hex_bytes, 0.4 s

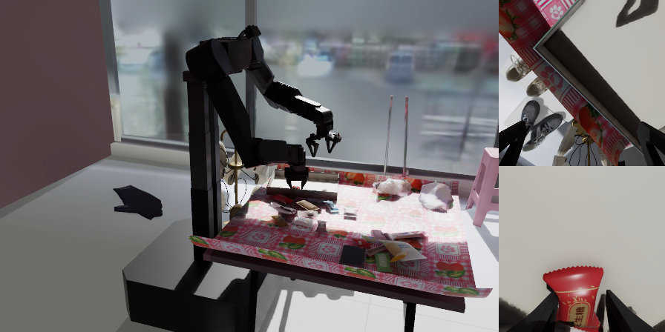R 207 756 1784, 6 98 20, 100 -4 -8, 42. L 332 634 1918, 0 100 1, -81 0 -59, 99. Base. Camera 778, 0 34 94, 100 0 0

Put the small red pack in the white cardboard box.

80F7F87858087B07E5933800800800800800800024800800800
